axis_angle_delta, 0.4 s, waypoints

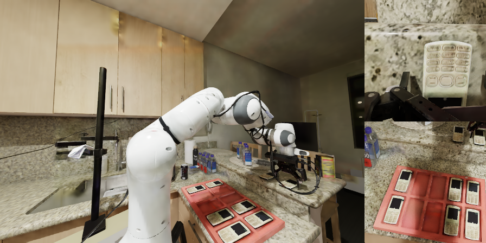R 732 -221 134, 0 0 -100, 28 96 0, 86. Camera -126 -287 467, 65 76 5, 76 -65 -1

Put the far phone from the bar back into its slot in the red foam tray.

position: 0.2 -0.1 0.1; rotation: -0.33 -0.17 0.93 0.2; gripper: 8.6
